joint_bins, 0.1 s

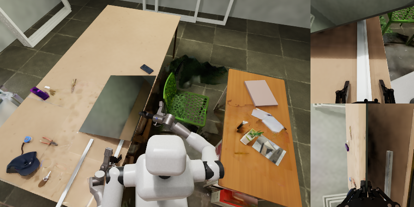R joints 35 18 -53 -87 122 13 -25, 498 134 145, 47 82 -33, -11 -31 -94, 5. L joints 65 11 -31 -128 -10 13 -35, 222 329 22, 73 -25 -64, -33 -95 0, 66. Camera -151 45 1288, 54 -3 -84, -6 -100 -1

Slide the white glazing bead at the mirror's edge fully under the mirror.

128 128 128 128 128 128 128 0 131 127 126 129 127 124 126 241
